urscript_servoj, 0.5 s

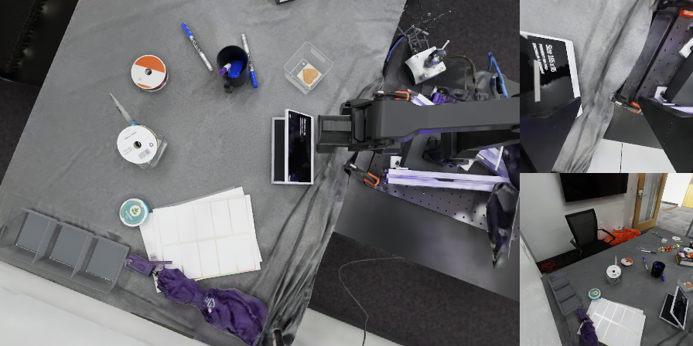R joints 19 91 62 -65 0 89, 241 82 117, -6 -2 -100, -94 -34 6, 84. Camera 410 268 855, 2 -5 -100, -93 -36 0
servoj([0.3272, 1.5942, 1.0889, -1.1286, 0.0026, 1.5493])
rq_move(6)

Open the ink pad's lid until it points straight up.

servoj([0.3284, 1.6488, 1.2637, -1.2507, 0.0035, 1.5506])
rq_move(3)
